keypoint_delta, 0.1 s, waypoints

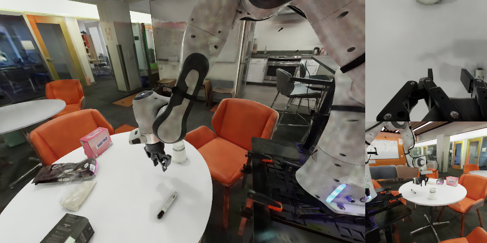R -121 489 480, 4 100 7, 80 1 -59, 50. Camera 587, -2 48 88, 100 4 0

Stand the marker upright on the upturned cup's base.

R502506420516493531524494527
